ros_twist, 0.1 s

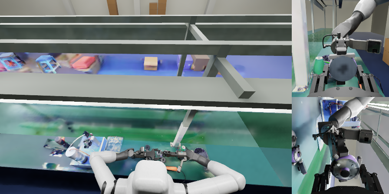R 268 -99 156, 1 100 0, 0 0 100, 53. L 265 -84 152, -1 -97 22, -100 1 0, 51. Camera -44 9 1203, 69 4 -72, 5 -100 -1

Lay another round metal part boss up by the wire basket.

right_twist: {linear: {x: 0.000, y: 0.000, z: -0.011}, angular: {x: 0.00, y: 0.00, z: 0.00}}
right_gripper: {position: 0.012}
left_twist: {linear: {x: 0.000, y: 0.000, z: 0.000}, angular: {x: 0.00, y: 0.00, z: 0.00}}
left_gripper: {position: 0.010}
